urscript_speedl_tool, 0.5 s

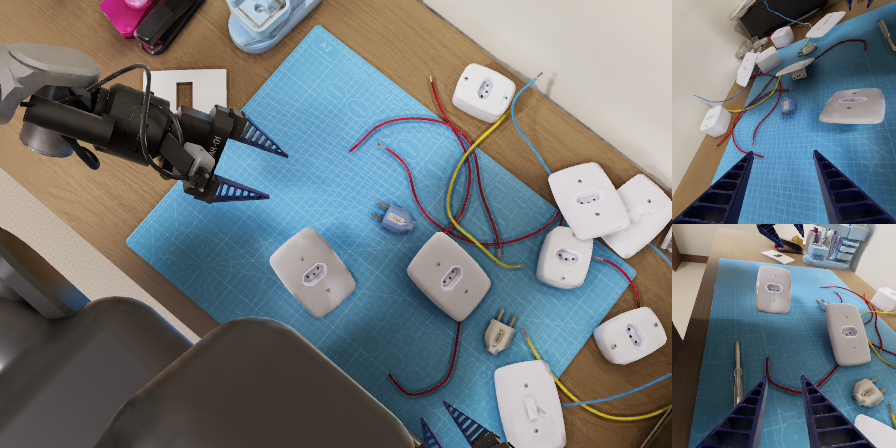R 132 1051 -68, -48 40 78, 78 -21 59, 35. L -85 1011 247, 89 38 -26, -42 44 -79, 61. Camera 1127, 0 98 18, 100 0 0

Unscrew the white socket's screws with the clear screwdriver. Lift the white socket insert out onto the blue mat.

speedl(in_tool([-0.049, -0.085, 0.021, 0.53, 0.04, 0.19]), a=5) # right
rq_move(170) # right
speedl(in_tool([-0.024, 0.065, 0.024, -0.52, 0.09, -0.25]), a=5) # left
rq_move(105) # left
